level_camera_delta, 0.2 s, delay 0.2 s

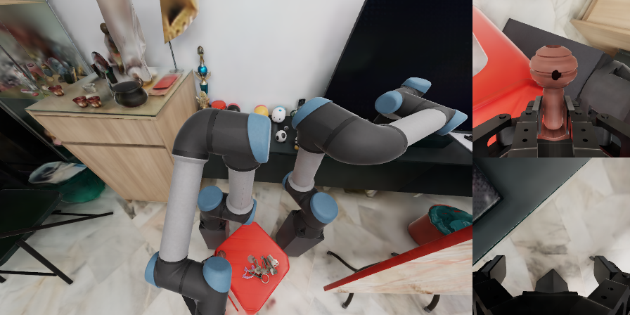R 694 522 609, 1 100 2, 70 1 -72, 85. L -84 769 116, -8 75 66, -46 -61 65, 20. Camera 1277, 1 73 68, 100 -1 0

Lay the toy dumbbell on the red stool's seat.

R500500500 L633509582476490502480
